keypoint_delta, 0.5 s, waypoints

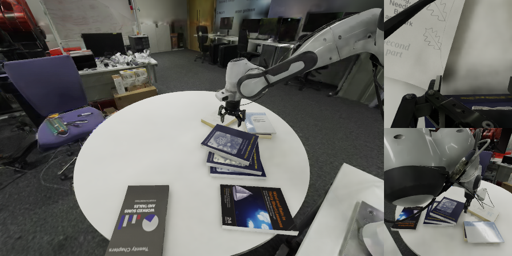R 201 506 706, 3 100 -1, 85 -3 -52, 87. Camera 562, -2 60 80, 100 3 0

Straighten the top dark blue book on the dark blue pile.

R500510501493496502494503503
